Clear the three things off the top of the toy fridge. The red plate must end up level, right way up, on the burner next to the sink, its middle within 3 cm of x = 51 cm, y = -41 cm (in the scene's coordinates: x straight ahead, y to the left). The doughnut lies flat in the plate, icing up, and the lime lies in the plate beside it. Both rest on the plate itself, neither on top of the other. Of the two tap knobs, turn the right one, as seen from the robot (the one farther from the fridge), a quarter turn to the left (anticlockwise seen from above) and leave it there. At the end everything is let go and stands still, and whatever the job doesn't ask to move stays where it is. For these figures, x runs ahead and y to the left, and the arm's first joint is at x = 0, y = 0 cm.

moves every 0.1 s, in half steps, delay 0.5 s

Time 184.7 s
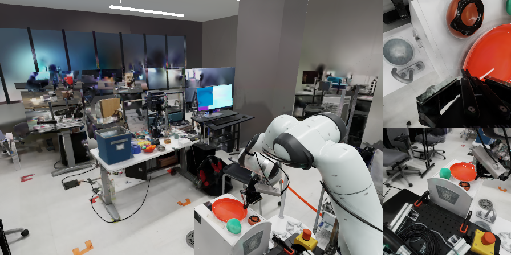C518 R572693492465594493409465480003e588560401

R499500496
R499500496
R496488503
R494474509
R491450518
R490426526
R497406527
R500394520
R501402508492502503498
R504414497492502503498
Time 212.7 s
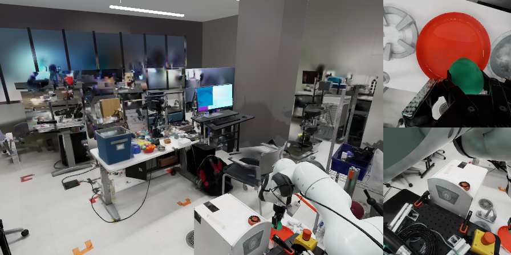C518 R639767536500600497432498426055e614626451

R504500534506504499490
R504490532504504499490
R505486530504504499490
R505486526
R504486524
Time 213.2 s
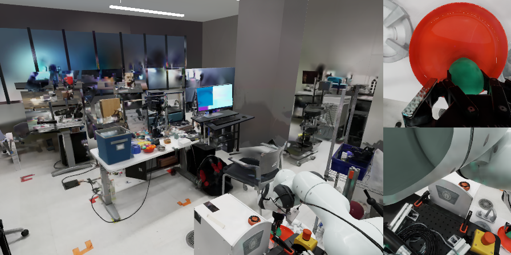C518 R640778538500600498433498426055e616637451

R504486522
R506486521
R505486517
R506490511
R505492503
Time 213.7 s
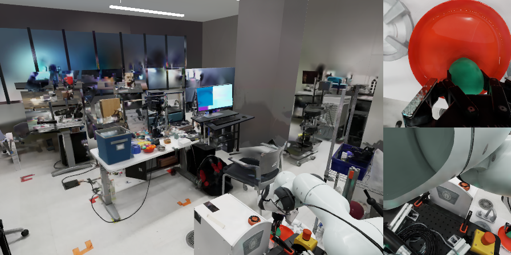C518 R640778539500600499433499426055e617640451

R502494500
R500494498
R498496498
R500496498
R500496498
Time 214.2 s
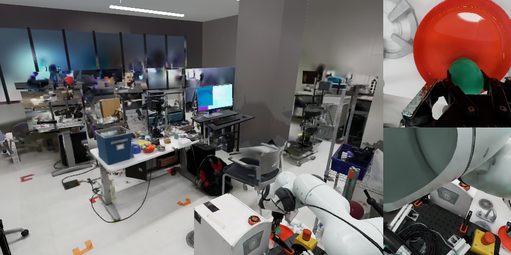C518 R640777542500600501432500427055e618640451

R500496498
R500496498
R500496498
R500496498
R500496498
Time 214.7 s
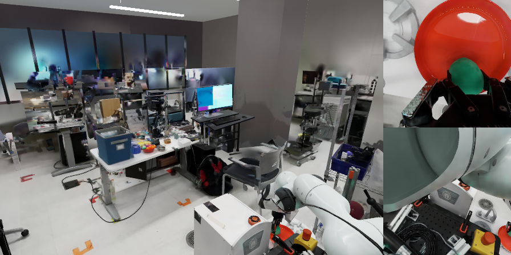C518 R640777542500600500432500427055e618640451

R500496498
R500496498
R500496498
R500496498
hold
hold
R501500496
R501500496
R501500496
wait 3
R498500500500500500535
R498500500500500500535
R498498500500500500535
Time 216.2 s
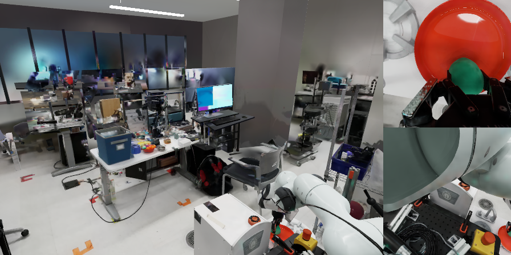C518 R640777542500600500432500427054e618640451

R498498500500500500527
R498474498500500500518
R500452498500500500509
R496416491
R493388483
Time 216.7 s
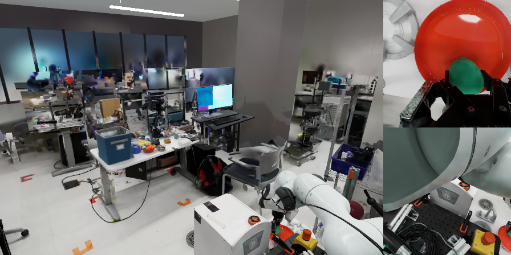C518 R640777542500600500432500427071e618639451

R485360464
R478342445500502500500
R468334424502506500500
R463332409502508500500
R457336398502510500500
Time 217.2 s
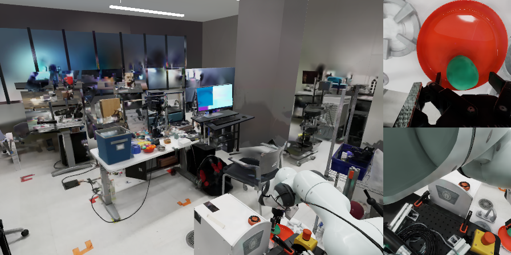C518 R640770542500600500431500427089e616633451

R456338390504512501500
R454342388504516501500
R452346389506518501500
R450348389506520501500
R450350391506520499500
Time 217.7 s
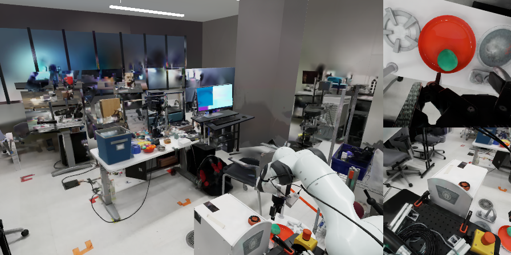C518 R633741533500600498430499428089e607602445

R448354389506518499500
R444356390506518499500
R434362390506518501500
R423368390507518503500
R408384393507518507500
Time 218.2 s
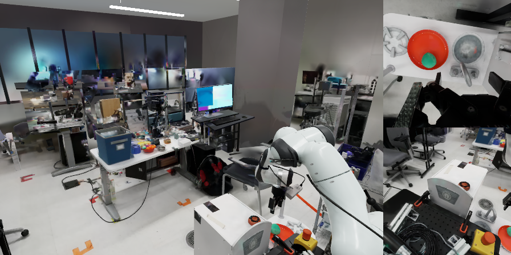C518 R623714513500600497425498434089e601574427

R396396395508518509500
R387420404506516511500
R383434415506514511500
R390452432504512511500
R399464449504512509500
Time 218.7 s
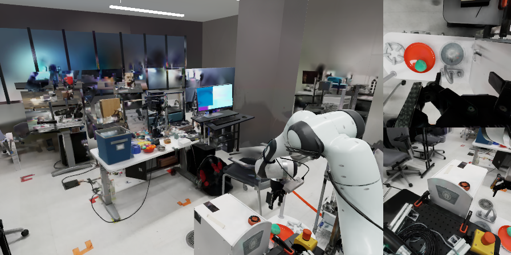C518 R611692493505600498420502440089e607554404

R414478464505510505500
R427490476505508503500
R443502488504508501500
R453510500506508501500
R466512514506508501500
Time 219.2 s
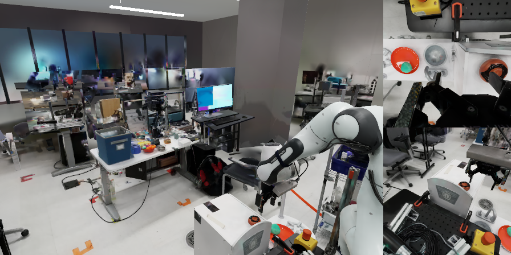C518 R590683473501600498417500444089e624546389

R476514525509508503500
R484510533509508503500
R489506539508508501500
R491500540508508501500
R491496540508506501500
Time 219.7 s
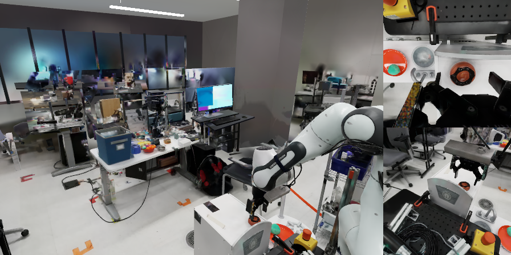C518 R580684465501600497417499444089e626545387

R491494540509506503500
R491494540509506503500
R494494536506506501500
R497496529504504499500
R500498520
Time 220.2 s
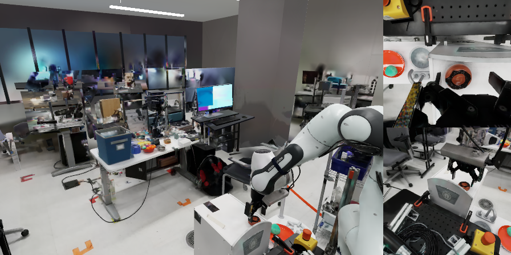C518 R578687463501600497417499445089e623545388

R502500512
hold
hold
R501498496
R499498496
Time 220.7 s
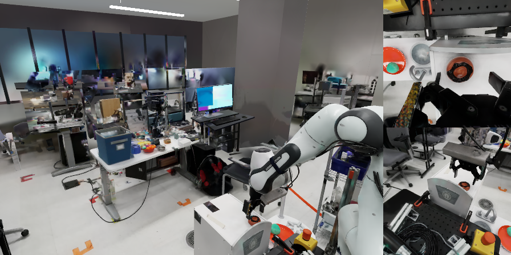C518 R577686467499600500415499447089e622546388

R499498496
R499498496
R499498496
R499498496
R499498496
R499498496
R499498496
R499498496
R499498496
R499498496
R501498496
R501500496
R501500496
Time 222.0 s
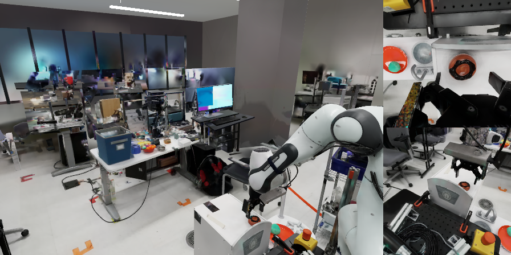C518 R577686469500600501415501447089e620546389

R500514498
R498528500
R497540505
R498548511
R502550514503500493500
R502550514505500491500
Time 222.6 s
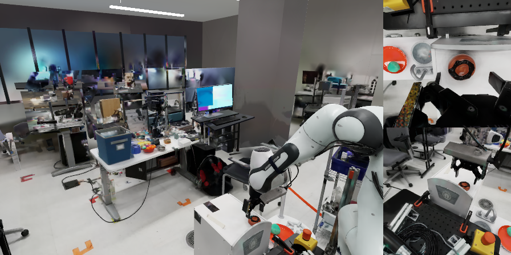C518 R577686468499600500415499447089e620546389

R502544514505500491500
R500538514503500493500
R500528514503498493500
R500520514503498493500
R499514516503498495460
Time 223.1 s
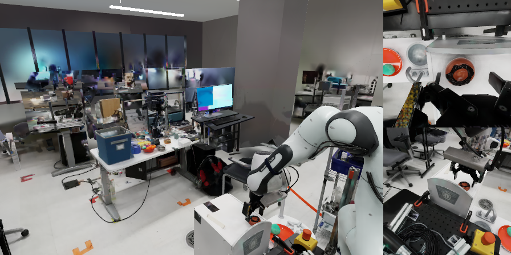C518 R577691467497600499415497448089e616547390

R499512516503500495460
R499510516503500495460
R499510516503500495460
R499510514503500495460
R502510512503500495460
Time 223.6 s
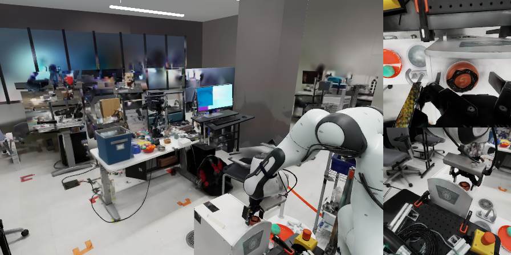C518 R577695466498600498415498447087e611548391

R504510509501500496460
R505510507501502496460
R507510505
R507510503
R509510503
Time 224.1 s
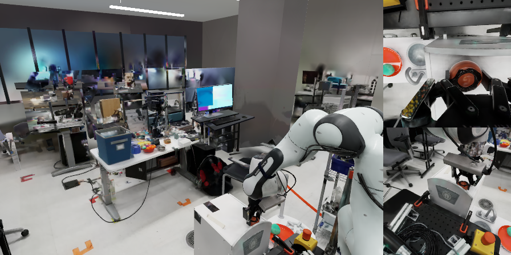C518 R576695468498600500415498447061e609548391

R509510503
R511492504
R513474506
R527450515
R538426522
R563416535
R583414546495502505490
R611432564495500505490
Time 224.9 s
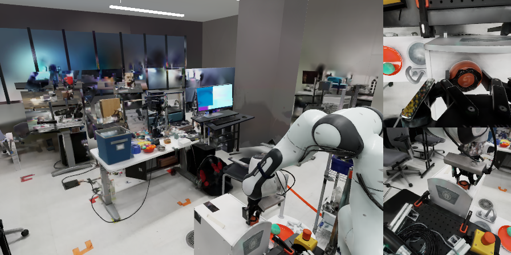C518 R576695468499600500416499446061e610548391

R627454575495496505490
R634484582494492503490
R633508586494490501490
R630536593495486497490
R627556597495484493490
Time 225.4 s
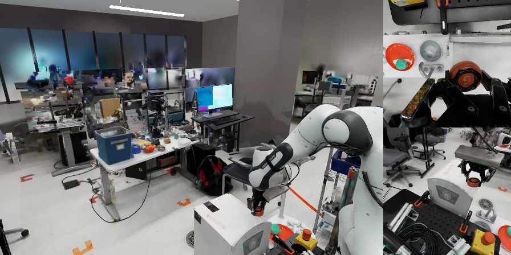C518 R588685479501600502415502447061e616547392

R619578601494484491490
R613592600492484491490
R605604599493484493490
R601610600493482495490
R595614599494484499490
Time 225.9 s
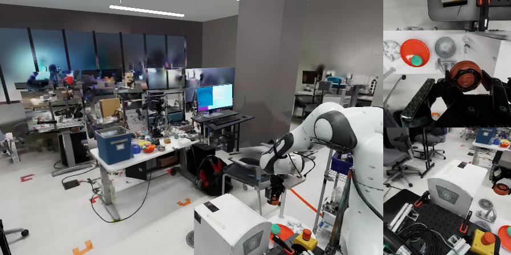C518 R613685495496600503418499443061e613551400

R591614600494484501490
R584620597496484503490
R578624594496486503490
R565634582498486502490e536640597
R554642574498488502490
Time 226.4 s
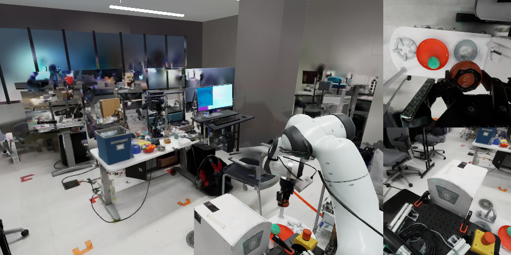C518 R634704511501600502423502436061e604567422

R537646560500488502490
R526648554500490502490
R517638550502494502490
R515628548506496501490
R510612547506496501490
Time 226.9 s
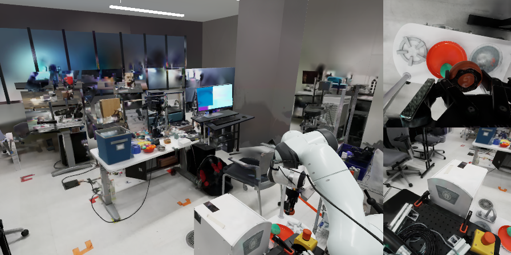C518 R649727522501600500428501430061e609587440

R508600545508498499490
R506584546508498499490
R506574546508498499490
R504562544506498501490
R504552544506500501490
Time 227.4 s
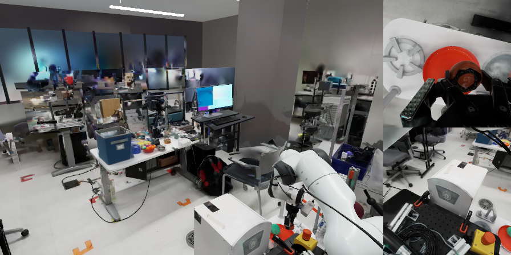C518 R653758524500600497431497428061e614612450

R503538542506502501490
R503528540508502499490
R503514538506502499490
R501504538506502499490
R501492538506502499490
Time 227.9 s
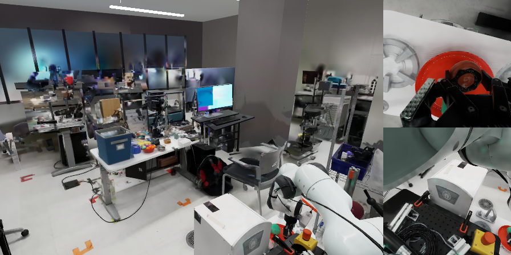C518 R654776525500600497432497426061e618628452

R500490535506502499490
R501490530
R501490528
R501490526
R501490526
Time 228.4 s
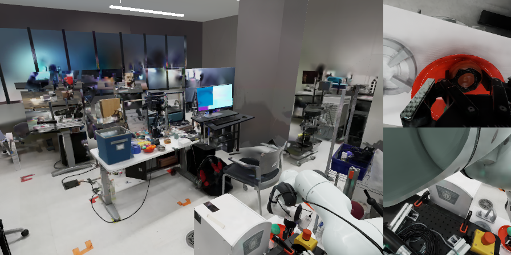C518 R654781526500600498432498426061e619635451

R500490522
R503490518
R504490509
R505494503
R504496499
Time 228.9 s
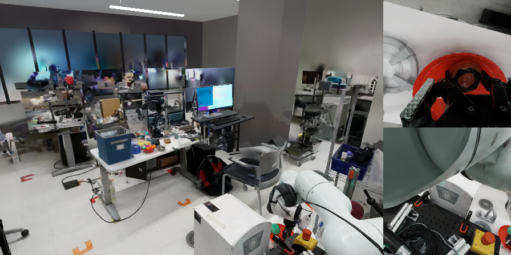C518 R654781528499600499432499427061e620636451

R504496497
R502496498
R502496498
R500496498
R500496498
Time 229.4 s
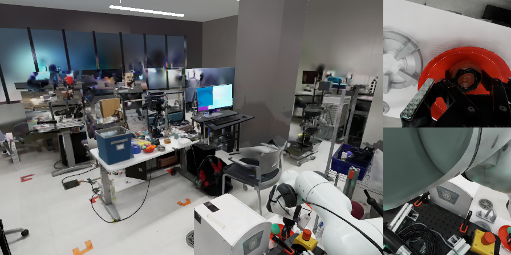C518 R654781530499600501431500427061e620636451

hold
hold
hold
hold
hold
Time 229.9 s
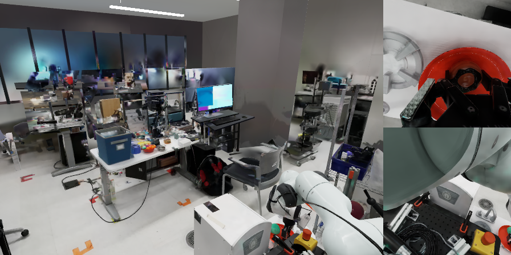C518 R654780531500600501432500427061e620636451

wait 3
R499498496
R499500496
R499500494
R499500494498500500528
R499498496498500500528
R499496496500500500528
R500494498500500500522
R500478498500500500512
R500464500
R500442500
R498424498
R495404495
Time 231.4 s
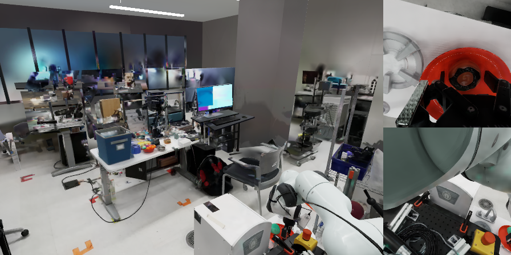C518 R654780530500600500432500427085e620635451

R492390491
R491386485
R489386482
R488400478495496505500
R486414476495496505500
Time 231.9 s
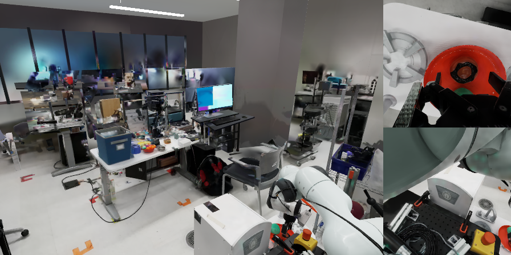C518 R655771531501600501431501428089e618627452

R488434478497496505500
R491450481496496503500
R493470485496494503500
R494484489496494503500
R497494494498496502500
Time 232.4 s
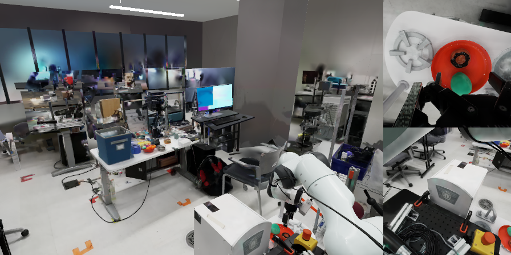C518 R654752531501600501430502428089e614612450

R499496496
R500498500
R498496502
R499496504
R497496505
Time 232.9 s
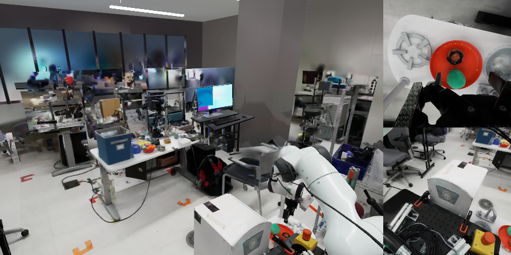C518 R652746529501600501430501428089e613605449

R498498502
hold
hold
hold
R499502504
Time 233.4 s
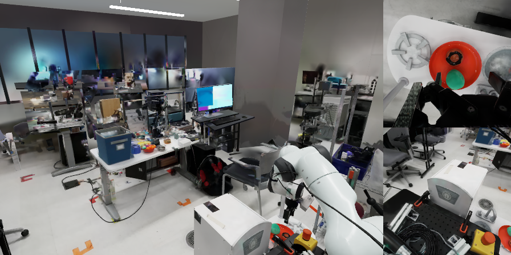C518 R653745529501600500431501427089e612604448

R499502504
R499502504
R501502504
R501502504
R501502504
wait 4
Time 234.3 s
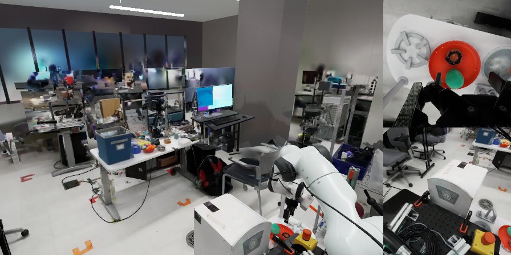C518 R652745529500600500431500427089e613604448

hold
hold
hold
hold
hold
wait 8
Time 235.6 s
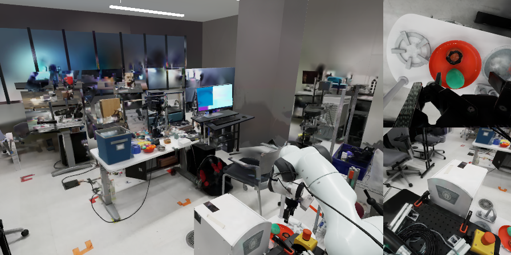C518 R652745529500600500431500427089e613604448

done
